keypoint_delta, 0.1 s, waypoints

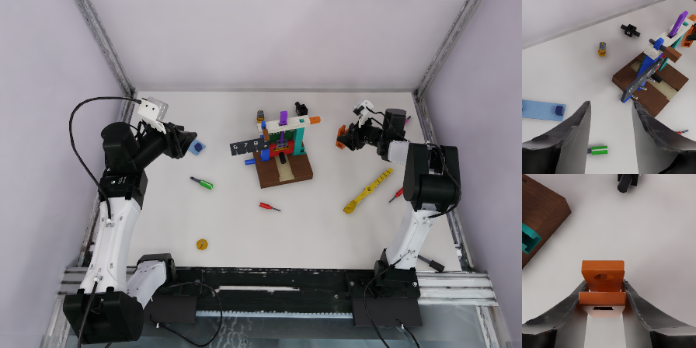R 271 905 662, -69 37 62, 68 4 73, 29. L -198 671 507, 56 14 82, 83 -11 -55, 35. Camera 990, -1 87 49, 100 1 0

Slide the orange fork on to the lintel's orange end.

R487450499565501567533498516 L500501500497499503504499498
